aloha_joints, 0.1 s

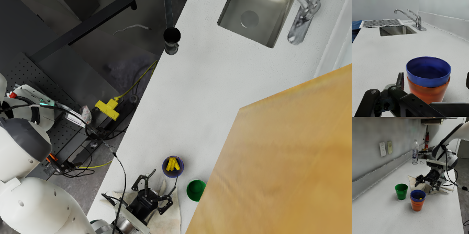R joints 21 39 -30 -112 90 78 32, 557 205 103, -4 99 -13, 100 4 -1, 88. Camera 480 344 966, -5 5 -100, 74 68 0
[0.358, 0.675, -0.522, -1.961, 1.578, 1.362, 0.551, 1.00]

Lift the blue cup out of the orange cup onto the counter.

[0.390, 0.657, -0.509, -1.980, 1.601, 1.399, 0.559, 1.00]
